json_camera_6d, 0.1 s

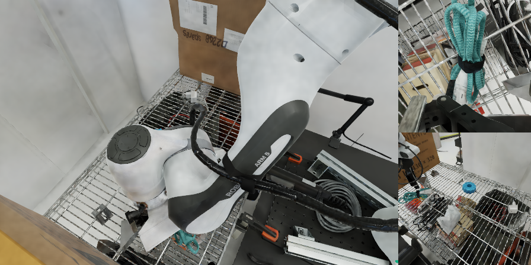R -102 226 602, 2 62 78, -82 45 -34, 88. Camera 693, 0 -61 -79
{"arm": {"position": [-0.102, 0.226, 0.602], "rotation": [0.566, 0.641, -0.519, -0.824, 0.451, -0.342], "gripper": 0.088}}

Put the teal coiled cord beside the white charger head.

{"arm": {"position": [-0.076, 0.221, 0.593], "rotation": [0.549, 0.666, -0.505, -0.836, 0.436, -0.334], "gripper": 0.088}}
